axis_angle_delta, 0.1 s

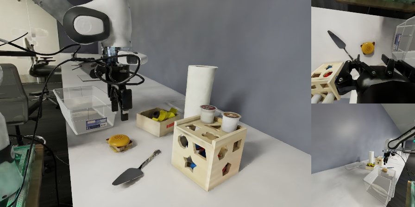R 366 -49 118, 2 1 -100, -10 99 1, 81. Camera 209 -628 359, 42 85 -31, 90 -43 5

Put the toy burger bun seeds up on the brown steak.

position: -0.4 0.1 -0.1; rotation: -0.07 0.94 -0.34 1.4; gripper: 8.2
